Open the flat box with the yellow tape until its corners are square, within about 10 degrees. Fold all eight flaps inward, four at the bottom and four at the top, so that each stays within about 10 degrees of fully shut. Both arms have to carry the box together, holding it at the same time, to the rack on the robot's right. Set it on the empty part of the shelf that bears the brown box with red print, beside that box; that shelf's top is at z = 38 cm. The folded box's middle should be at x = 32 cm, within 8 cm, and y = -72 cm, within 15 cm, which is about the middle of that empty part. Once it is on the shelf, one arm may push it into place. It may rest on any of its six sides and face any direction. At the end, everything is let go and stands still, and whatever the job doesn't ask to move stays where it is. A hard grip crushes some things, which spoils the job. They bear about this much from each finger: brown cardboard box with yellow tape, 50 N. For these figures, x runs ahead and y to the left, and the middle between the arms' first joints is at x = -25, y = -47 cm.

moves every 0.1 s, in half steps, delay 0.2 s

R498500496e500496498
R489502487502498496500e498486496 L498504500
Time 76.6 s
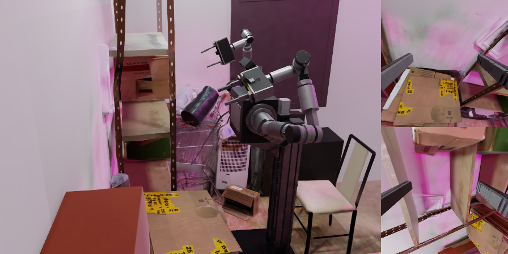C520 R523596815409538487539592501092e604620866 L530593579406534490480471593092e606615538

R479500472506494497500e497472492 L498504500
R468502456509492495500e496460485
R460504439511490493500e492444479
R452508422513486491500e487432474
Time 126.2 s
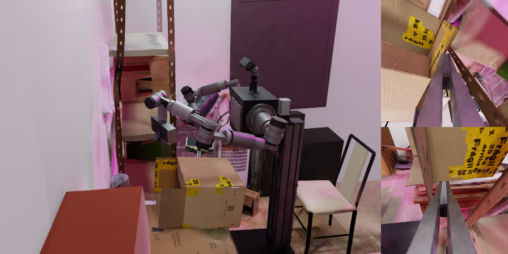C520 R511718687492536407401490505000e501663824 L468683646500598521443483581000e518628586

L497498512502500502500
L497498510
L497498508
L497498508502498500500
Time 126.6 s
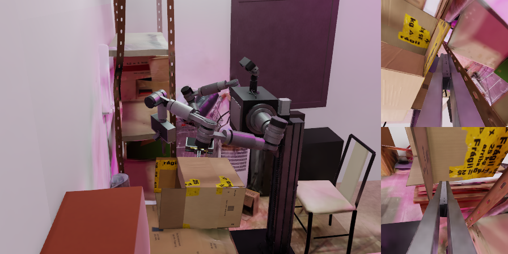C520 R511718687492536407401490505000e501663824 L468683648499598522443482580000e518627588

L497498508
L497498508
L497498506
L497498506
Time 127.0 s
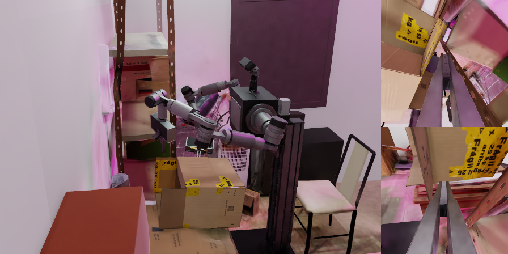C520 R511718687492536407401490505000e501663824 L467683650499597522443481580000e518627589

L497498506
L497500506502500502500
L497500506
L497500506
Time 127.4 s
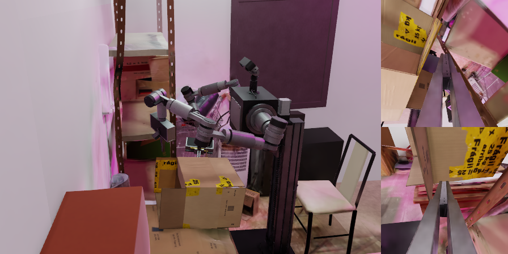C520 R511718687492536407401490505000e501663824 L466682651498597523443480580000e517627590

L497498506
L497498506
L499498506
L499498506
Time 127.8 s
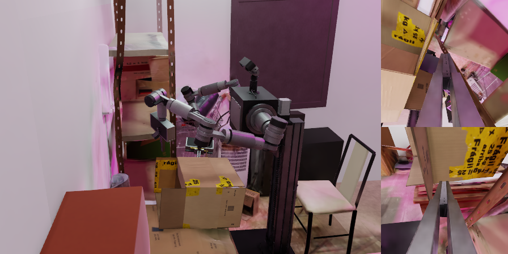C520 R511718687492536407401490505000e501663824 L466682652498597523443480579000e517627590

hold
hold
hold
hold
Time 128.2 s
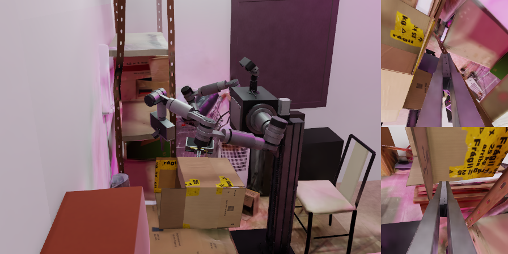C520 R511718687492536407401490505000e501663824 L466682653498597524443479579000e517628591

L498512502
L498524504
L497530506
L497528506
L498528504
L497528506
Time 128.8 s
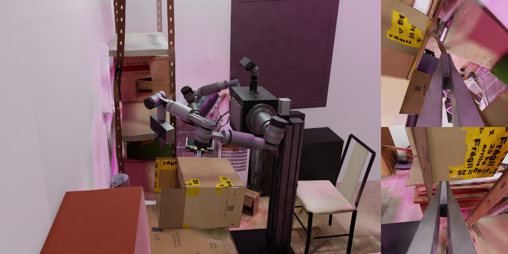C520 R511718687492536407401490505000e501663824 L465687654498597524443479579000e517630591

L497528506
L498526504
L499520490
L502512478500502498500
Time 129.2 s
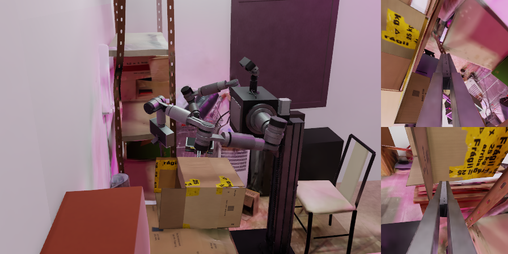C520 R511718687492536407401490505000e501663824 L464692655498597524443479579000e516632590

L501510472498504498500
L501510474
L501510474498502498500
L501510472496504496500
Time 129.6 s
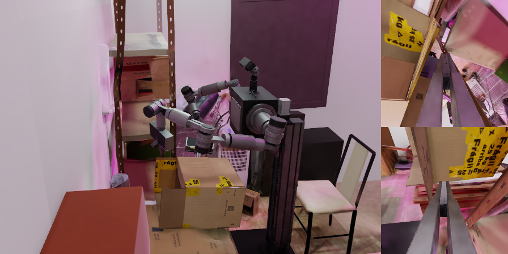C520 R511718687492536407401490505000e501663824 L465695650499597523445480581000e517634588

L501512474
L501510474498502498500
L501510472496502496500
L503510472496502496500
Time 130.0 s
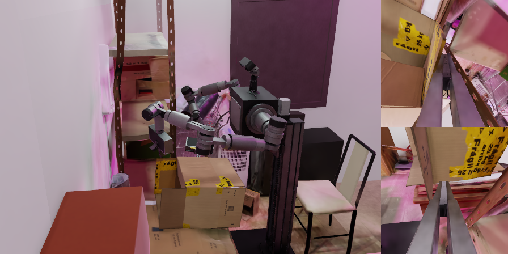C520 R511718687492536407401490505000e501663824 L465697645501598522446483582000e517635587

L503510474496502496500
L503510472
L503510472498502498500
L501510472496504496500
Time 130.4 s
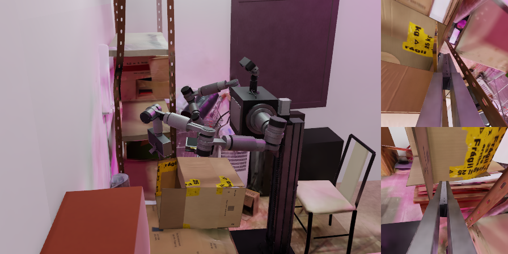C520 R511718687492536407401490505000e501663824 L465699639505598519446486583000e517636586

L503508476496504496500
L512510483496502496500
L520510486497502494500
L524510486497504494500
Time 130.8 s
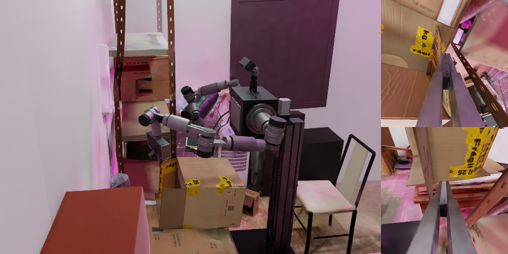C520 R511718687492536407401490505000e501663824 L466701635508598517449490585000e518636585

L524510486497504494500
L524512486497502494500
L524512486497502494500
L517508488
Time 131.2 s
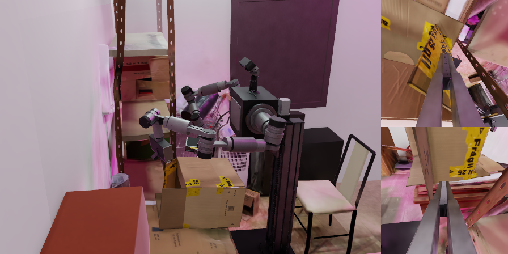C520 R511718687492536407401490505000e501663824 L472703631513598514450495587000e518638583

L519508494500502496500
L524508497
L526510499498502496500
L526510499499502494500
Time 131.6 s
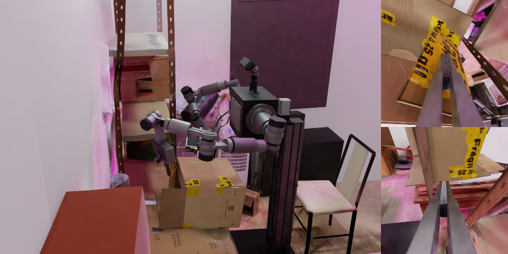C520 R511718687492536407401490505000e501663824 L477705630516598513451497587000e519639580

L528510499
L526510497498500496500
L507516495498502500500
L490520495500502504500
